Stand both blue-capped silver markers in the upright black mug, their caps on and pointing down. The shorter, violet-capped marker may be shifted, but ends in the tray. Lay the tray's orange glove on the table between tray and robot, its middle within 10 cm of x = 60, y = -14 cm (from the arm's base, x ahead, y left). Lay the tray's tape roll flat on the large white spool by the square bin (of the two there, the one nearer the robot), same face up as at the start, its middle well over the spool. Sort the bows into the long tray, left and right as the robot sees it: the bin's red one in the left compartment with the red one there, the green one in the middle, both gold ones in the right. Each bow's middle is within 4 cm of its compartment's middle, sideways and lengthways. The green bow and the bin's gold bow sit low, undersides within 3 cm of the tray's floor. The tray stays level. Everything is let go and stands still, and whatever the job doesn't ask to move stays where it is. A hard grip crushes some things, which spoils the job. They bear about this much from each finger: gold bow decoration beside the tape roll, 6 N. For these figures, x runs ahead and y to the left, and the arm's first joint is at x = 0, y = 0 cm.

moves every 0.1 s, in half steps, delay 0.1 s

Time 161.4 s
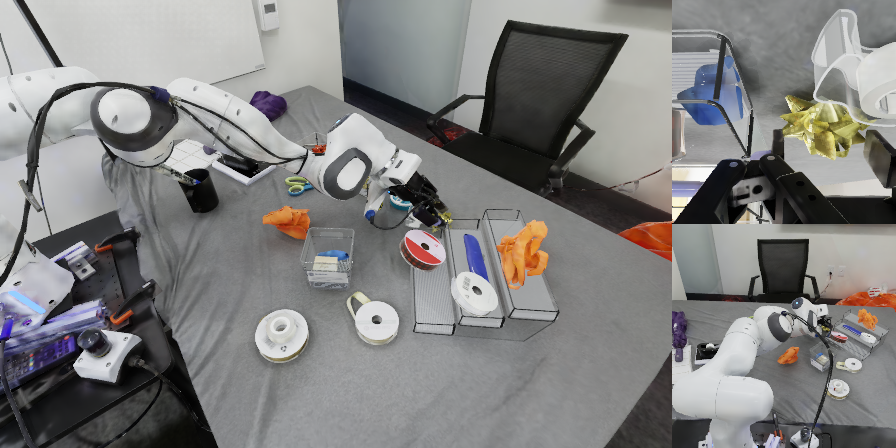C543 R555644404569570484522500598061e405564389

hold
R499500504
R499502507
R498502509
R497502510
R497502510
R495500509
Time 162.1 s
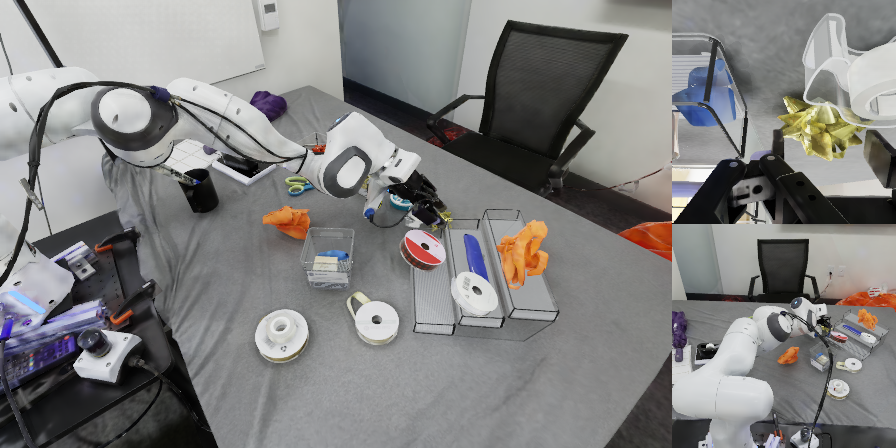C543 R554644406569571484522501598061e405564389

R498500506
hold
hold
hold
hold
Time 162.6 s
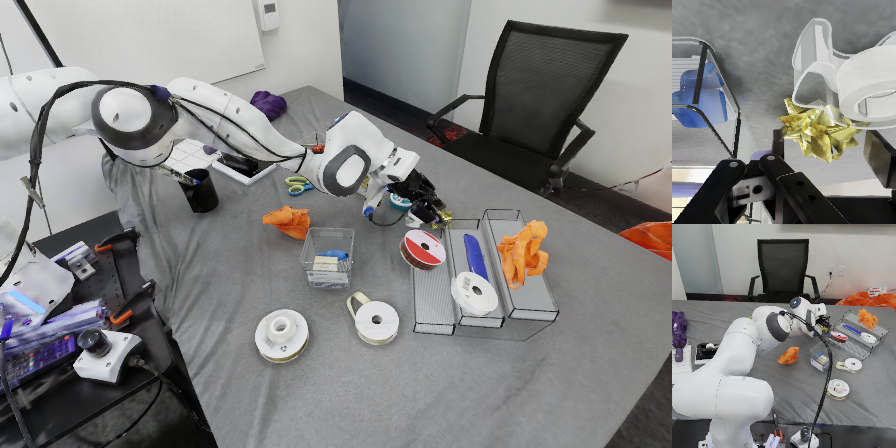C543 R554644407569571484522501598061e405564390

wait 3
R500500497500498500500
R500500497500496500500
hold
R500502497498494499500
R500500500498492499500
R500500500498490499500
R500500500500492500500
R500498500500492500500
R501494498500494503500e508482491
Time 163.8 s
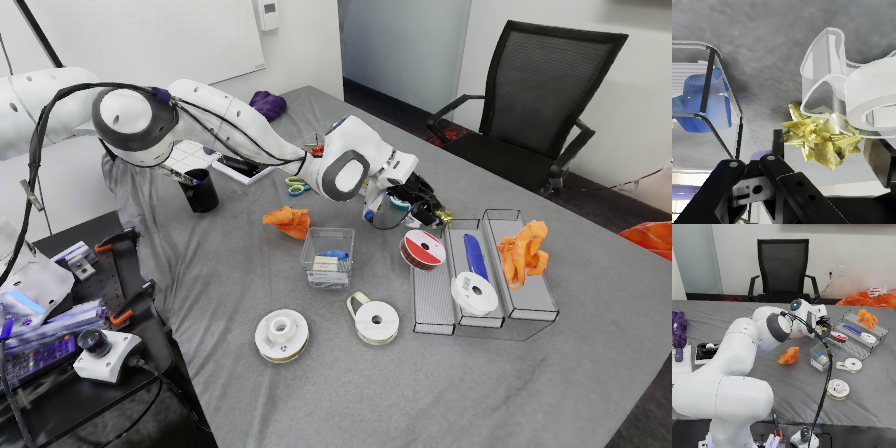C543 R554645406570570486518502598061e405564389

R501494498500494503500e508480491
R503492497
R503490497502496501500
R498494499
R497498500500494500500
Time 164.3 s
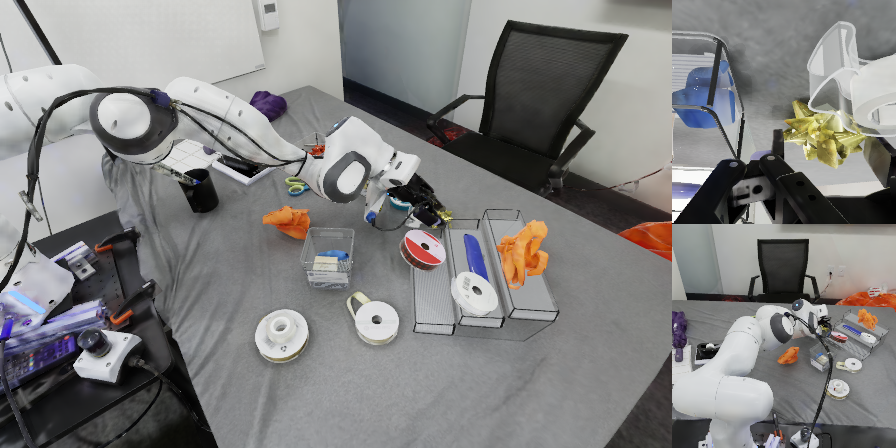C543 R554645406570570488515502599061e406563388

hold
R498502496
R499502494
R501502496
R501500496
